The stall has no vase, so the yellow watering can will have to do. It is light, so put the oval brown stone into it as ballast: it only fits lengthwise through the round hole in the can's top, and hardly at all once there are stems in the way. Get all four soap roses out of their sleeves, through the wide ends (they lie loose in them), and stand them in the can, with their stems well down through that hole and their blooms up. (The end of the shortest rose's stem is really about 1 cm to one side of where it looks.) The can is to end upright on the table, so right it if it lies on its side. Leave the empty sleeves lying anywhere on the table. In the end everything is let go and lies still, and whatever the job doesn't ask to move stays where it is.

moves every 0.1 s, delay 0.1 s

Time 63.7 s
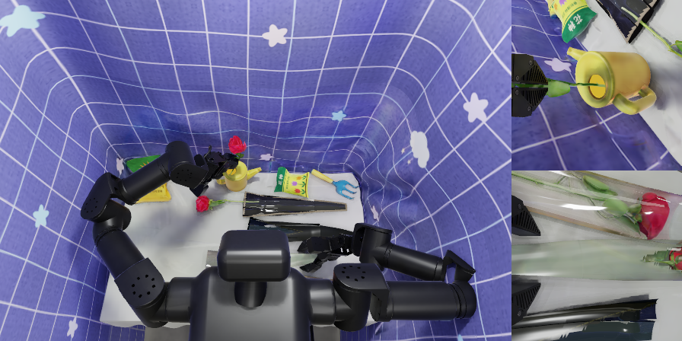C560 R547807328450586497493500600059e633699282 L484757412539570559430481569003e398713338

L500507499
R500500500500499500460 L500504499
R500500500500499500460
R502502501500500499460
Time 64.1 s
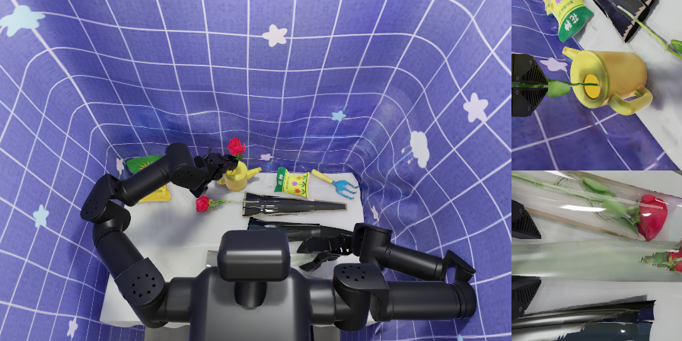C560 R546807327449586496492500600046e633699282 L484759411539570559430481569003e397714337

R504501501500501499460
R503500501500500499460
R503501501500500499460
R503501501
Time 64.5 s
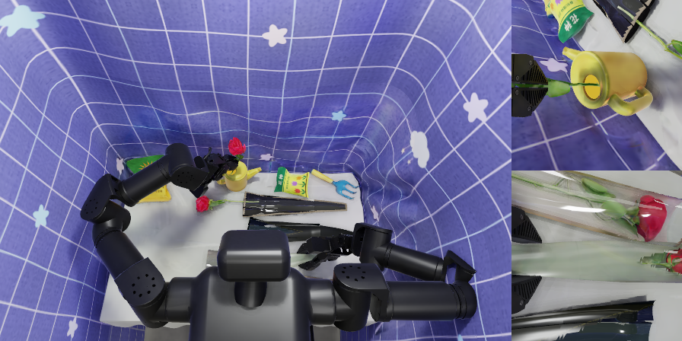C560 R546806327449586496492500600041e633699282 L484759411540570559430481569003e397714337

R502501501
R502501501
R503501501
R503501501
R502501501
R502500501
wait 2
L501500500500501501540
L501500500500501501540
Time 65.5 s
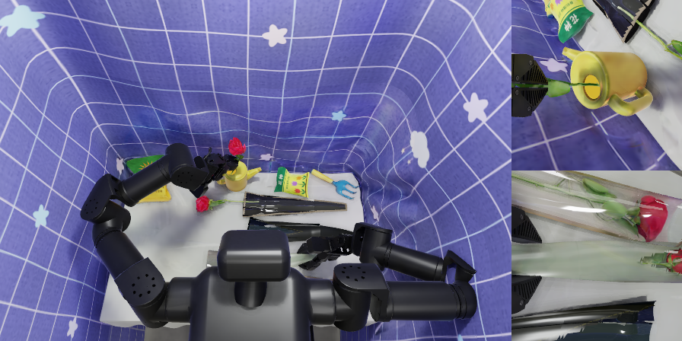C560 R546806327450586496492500600041e633699282 L484759411540570559431481569006e397714337

L500499500500500500534
L499499501500500500516
L500499501500500500505
L500499501
